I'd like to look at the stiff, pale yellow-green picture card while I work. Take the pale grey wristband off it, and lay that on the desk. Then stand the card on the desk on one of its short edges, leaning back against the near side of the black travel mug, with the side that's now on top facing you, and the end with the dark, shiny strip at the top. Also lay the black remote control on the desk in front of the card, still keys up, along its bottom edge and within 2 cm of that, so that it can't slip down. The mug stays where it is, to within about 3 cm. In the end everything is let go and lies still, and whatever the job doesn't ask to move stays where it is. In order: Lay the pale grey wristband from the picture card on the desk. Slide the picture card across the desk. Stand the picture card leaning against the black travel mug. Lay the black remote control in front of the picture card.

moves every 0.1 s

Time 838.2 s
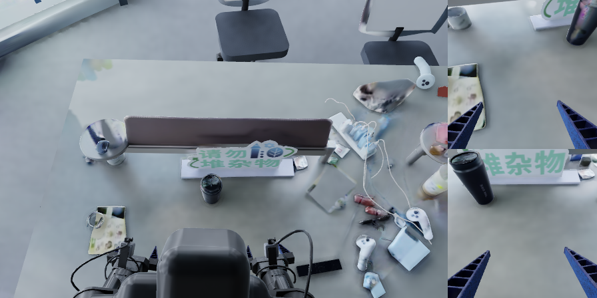C560 R542794319486555582599502515104e561733199 L434796318512556582599500485103e419735199

L495501503497500500488
L491503506495499500488
L481503514491498501493
L473506518487498501500
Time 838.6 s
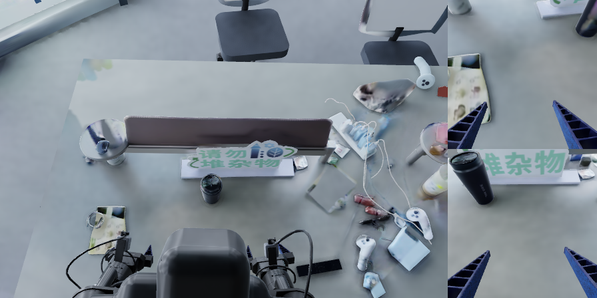C560 R542794319486555582599502515104e561733199 L429799320511566574599498487092e414739205

L469503523487498502500
L469505522486498503500
L479503516491499502500
L478503516491499502500
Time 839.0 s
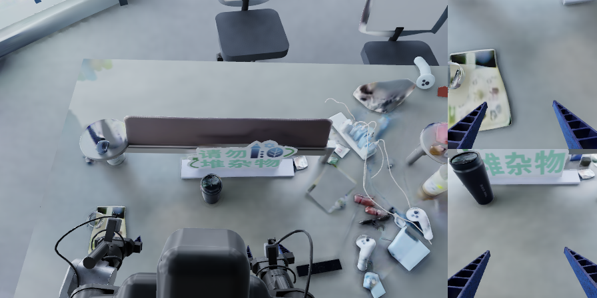C560 R542794319486555582599502515104e561733199 L419800326508577563599498490092e403747219

L473508515486498501500
L477502517491498502500
L477504516490498502500
L474508515486497501500
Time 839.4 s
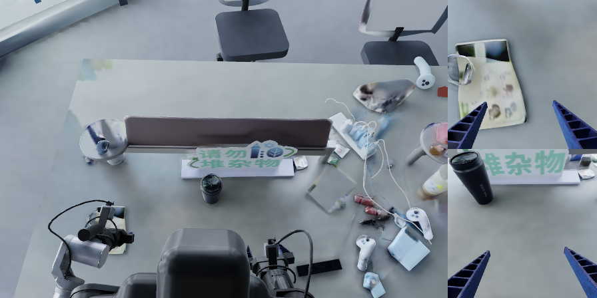C560 R542794319486555582599502515104e561733199 L411804330506588548600497492092e395749236

L477503517491497501500
L478505515490498501500
L472508515486498502500
L478504515490498502500
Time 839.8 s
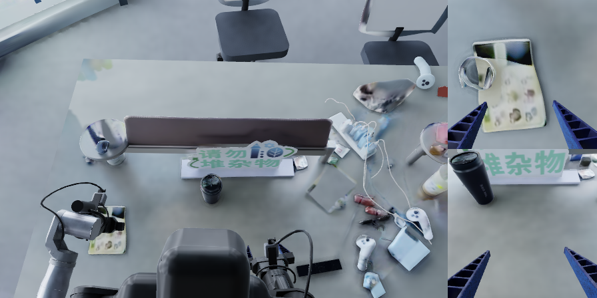C560 R542794319486555582599502515104e561733199 L399806337503595531600498497092e389747256

L480505513489498501500
L477507513487498501500e491484542
L478504515490498501500e491483536
L482505510491498501500
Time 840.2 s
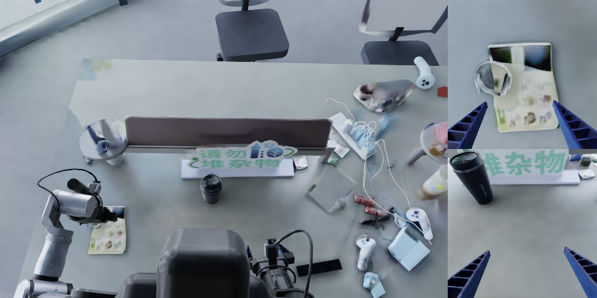C560 R542794319486555582599502515104e561733199 L391809342501599515600499499092e386742270

L485505508492498501500
L487503508494499501500
L489502506495499500500
L491501505495499500500e497488516
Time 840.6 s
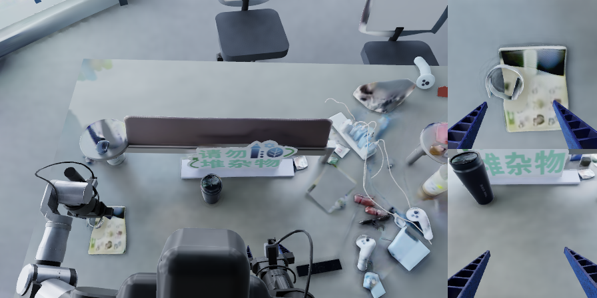C560 R542794319486555582599502515104e561733199 L387810345501600508600499500092e387739278

L493501504496499501500e496488513
L493501504
L495501503498499500500
L494501503497499500500
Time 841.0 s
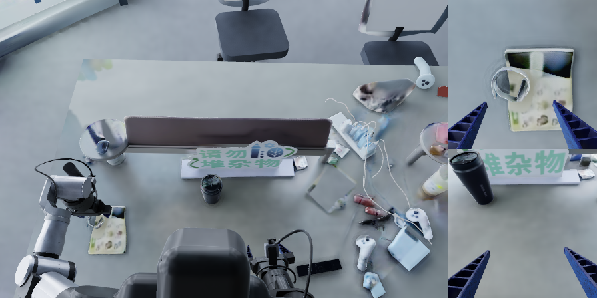C560 R542794319486555582599502515104e561733199 L384811346500600503600500502092e387735283

L495501503
L496501503498500500500
L498501502e499494507
Le498495503
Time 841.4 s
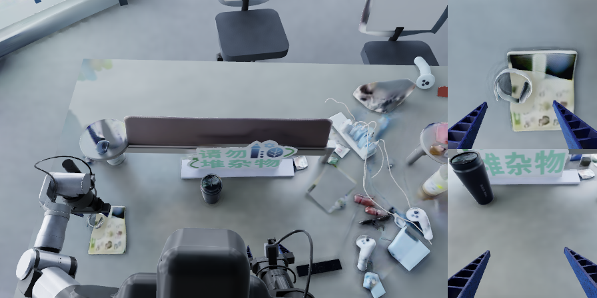C560 R542794319486555582599502515104e561733199 L383811347501600500600499502092e387734286

L498500500
hold
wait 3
L498504500
L496509500
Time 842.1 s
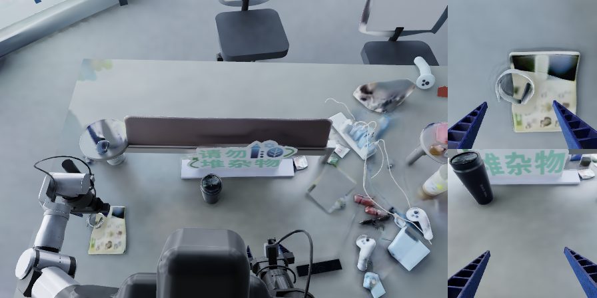C560 R542794319486555582599502515104e561733199 L382812347500600500600500502092e387733286

L495518499
L495524499
L497523497
L499519498
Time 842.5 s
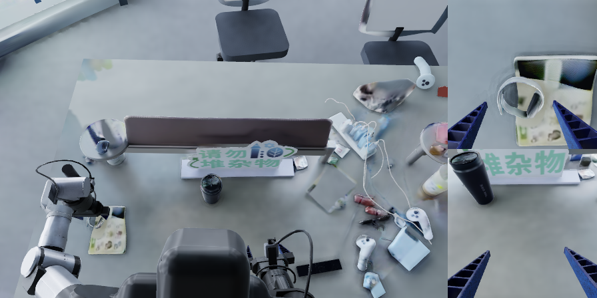C560 R542794319486555582599502515104e561733199 L380820347500600500600500502092e389735287

L501513499
L501508500
L501503500499500500494
L501501500499500500494
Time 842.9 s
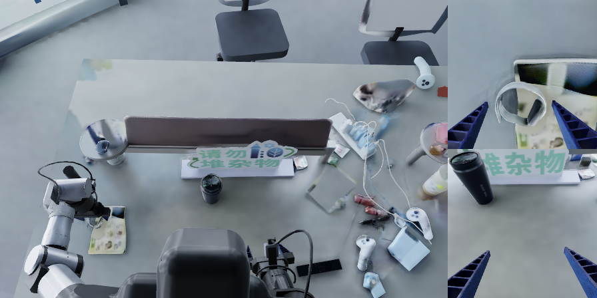C560 R542794319486555582599502515104e561733199 L380823347500600500600500502089e391736288

L501501499500500500488
L501501499500501500488
L501501499500501500488
L501501499500500500488
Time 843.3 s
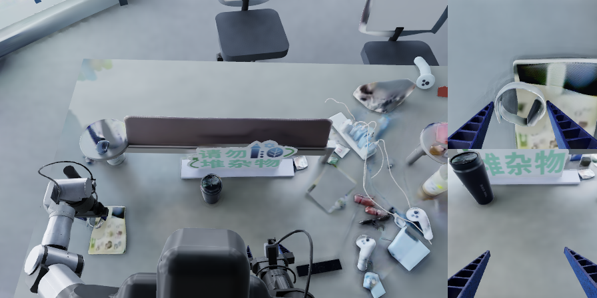C560 R542794319486555582599502515104e561733199 L380823347500600500600500502071e391736288

L501501499500500500488
L500501499500500500488
L500501499500500500488
L500501499500500500494
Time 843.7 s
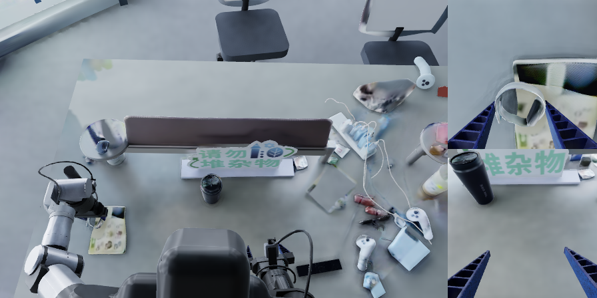C560 R542794319486555582599502515104e561733199 L380823347500600500600500502067e391736288

L500500499500500500494
L500496499500500500494
L500492500500500500504
L500486501
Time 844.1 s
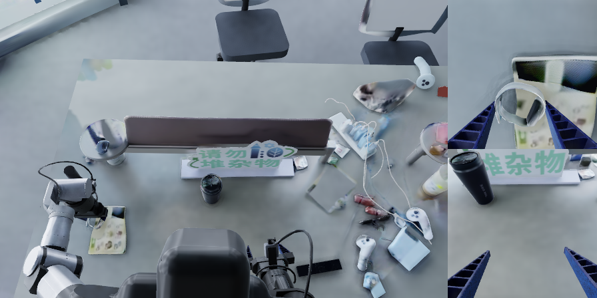C560 R542794319486555582599502515104e561733199 L380822346500600500600500502067e390735287

L499481502
L499483501
L499487501
L500493501
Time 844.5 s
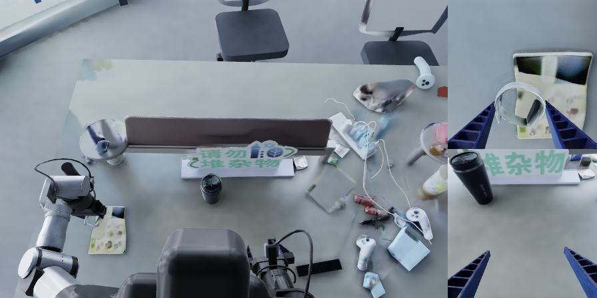C560 R542794319486555582599502515104e561733199 L380816347500600500600500502067e388734286

L499496501
L499498501
L499498501
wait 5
L504500501500503500500
L508500501500506500500
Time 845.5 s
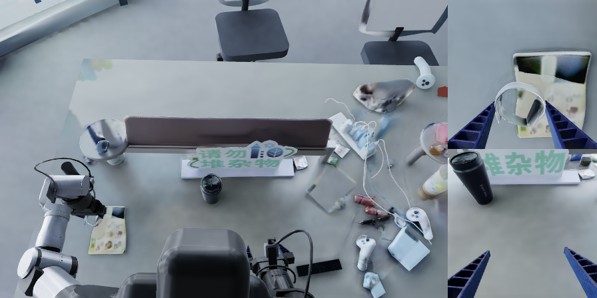C560 R542794319486555582599502515104e561733199 L381816347500600500600500500067e388734286

L517500502500512500500
L524501502500517500500
L527501502500520500500
L527501503500520500500
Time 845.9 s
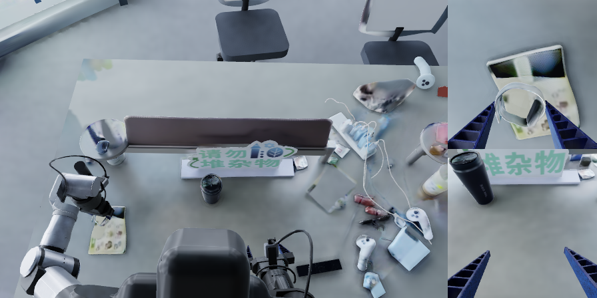C560 R542794319486555582599502515104e561733199 L389816348500600500597500476067e389735287

L527501503500520500500
L528501503500520500500
L527501503500519500500
L527500503500520500500
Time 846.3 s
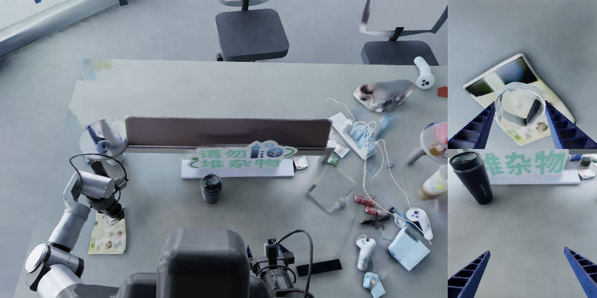C560 R542794319486555582599502515104e561733199 L399816349500600500588500452067e391736288

L527500503500520500500
L528500503500520500500
L528500503500520500500
L528501503500519500500e505497509
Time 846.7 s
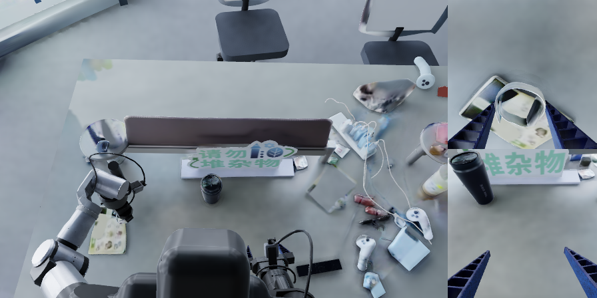C560 R542794319486555582599502515104e561733199 L409816350500600500570500429067e394737291

L527501503500519500500e506496510
L526500504501520500500
L527500504501520500500
L528501503500520500500
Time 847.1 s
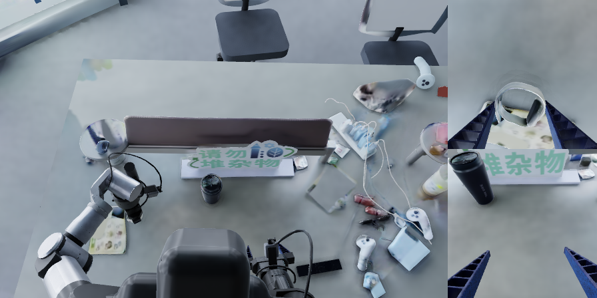C560 R542794319486555582599502515104e561733199 L421816351500600500545500410067e397736294

L526505503500518500500
L522509503500515500500
L516510502500512500500
L509505501500506500500
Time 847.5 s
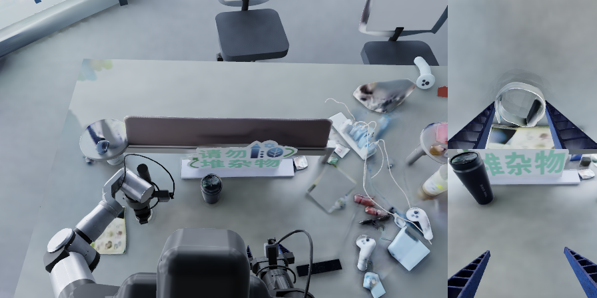C560 R542794319486555582599502515104e561733199 L429819352500600500526500403067e401737297

L506506500500503500500
L506508501500504500500
L506509501500504500500
L505507501500503500500
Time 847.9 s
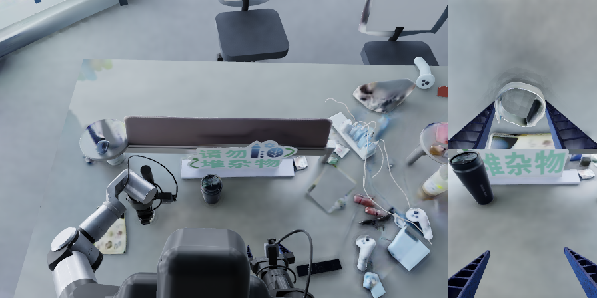C560 R542794319486555582599502515104e561733199 L431822352500600500521500402067e403738298

L504506500500503500500
L504505501501503500500
L503504501
L503505500
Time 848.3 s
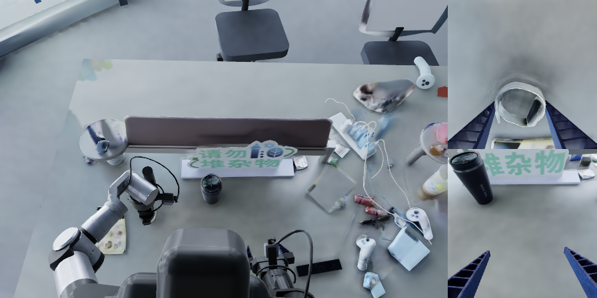C560 R542794319486555582599502515104e561733199 L432823353500600501519501402067e404738298

L502507499
L501505499
L500503499499501500536
L500502499499501500536e499497503
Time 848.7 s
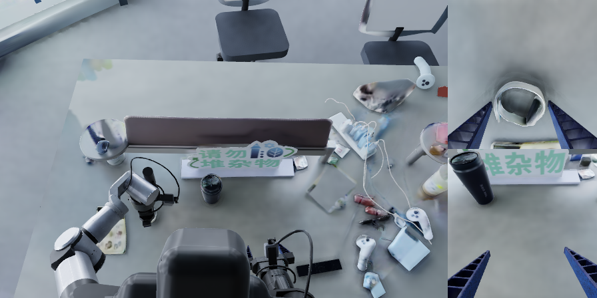C560 R542794319486555582599502515104e561733199 L432824352500600500518500402088e405739298

L502501500500500500524
L500500501501500501506
hold
hold
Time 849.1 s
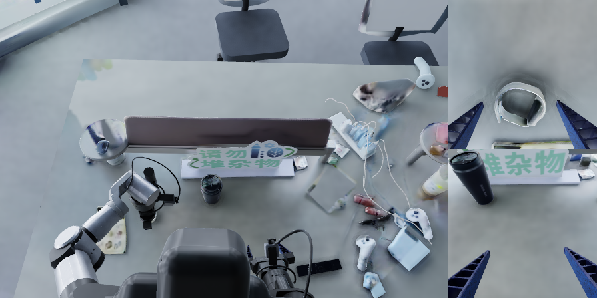C560 R542794319486555582599502515104e561733199 L432824353500600501518501402102e405738298

hold
hold
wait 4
L499494500
L499488500
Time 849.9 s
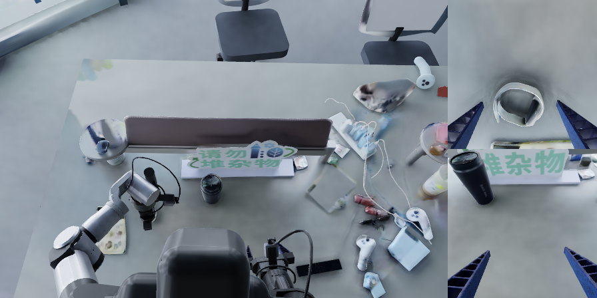C560 R542794319486555582599502515104e561733199 L433823352500600500518500402102e403737298

L490482497
L483479495
L474488492
L474497490
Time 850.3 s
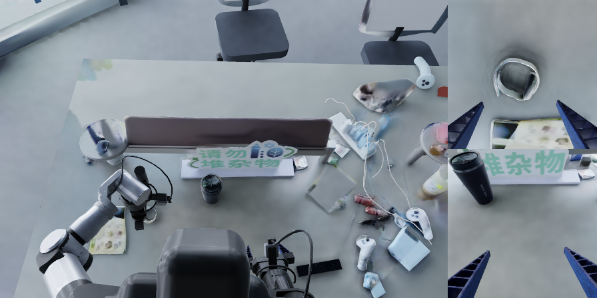C560 R542794319486555582599502515104e561733199 L427817351500600501518501402102e397735296

L476500490
L487499495
L490503497
L490506497
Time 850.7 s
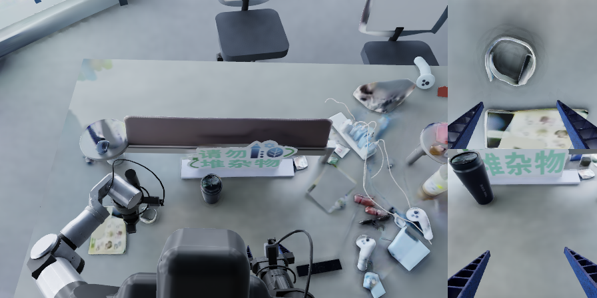C560 R542794319486555582599502515104e561733199 L419818347500600500518501402102e392734292

L488506496
L490504497
L492504497
L493503498e495494500
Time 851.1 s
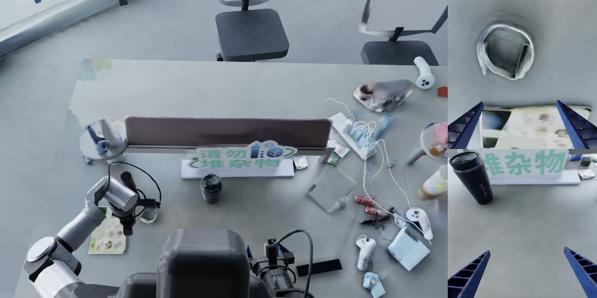C560 R542794319486555582599502515104e561733199 L417820346500600500518500402102e391734290

L494504499e496494501
L494504501
L496504500
L497504500
